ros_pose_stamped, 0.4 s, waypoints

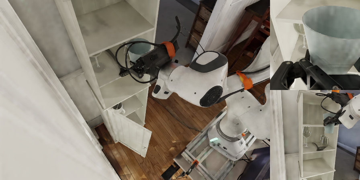R 438 291 882, 93 -3 -38, -3 -100 2, 73. Camera 79 605 1396, 41 -34 -85, -63 -77 0
pose: {position: {x: 0.4377, y: 0.2908, z: 0.8816}, orientation: {x: 0.830, y: -0.005, z: 0.558, w: 0.017}}
gripper: {position: 0.0730}

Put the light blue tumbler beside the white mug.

pose: {position: {x: 0.4249, y: 0.2265, z: 0.7248}, orientation: {x: 0.834, y: -0.025, z: 0.551, w: 0.019}}
gripper: {position: 0.0332}
